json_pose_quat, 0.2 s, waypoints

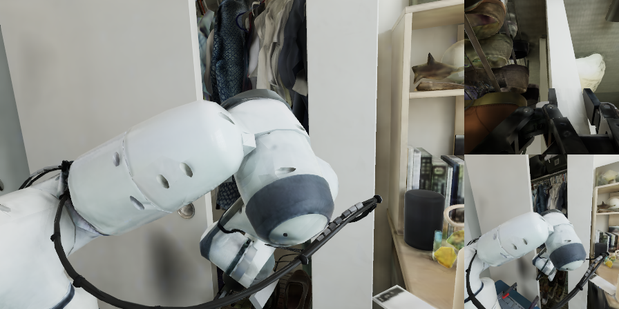R 448 56 -117, -5 54 -84, -100 -7 2, 34. Camera -150 -413 481, 83 53 -17, 53 -85 -7
{"arm": {"position": [0.448, 0.056, -0.117], "rotation": [0.186, -0.699, 0.658, 0.210], "gripper": 0.034}}

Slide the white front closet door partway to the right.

{"arm": {"position": [0.456, 0.013, -0.117], "rotation": [0.188, -0.699, 0.660, 0.201], "gripper": 0.000}}
